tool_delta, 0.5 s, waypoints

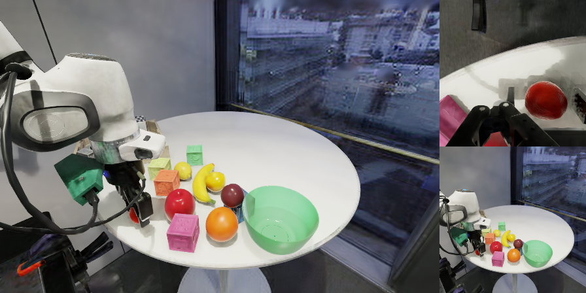R -196 376 349, 1 100 -1, -71 1 71, 65. Camera 400, 0 48 88, 100 1 0

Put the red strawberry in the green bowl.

R496502501499500501499
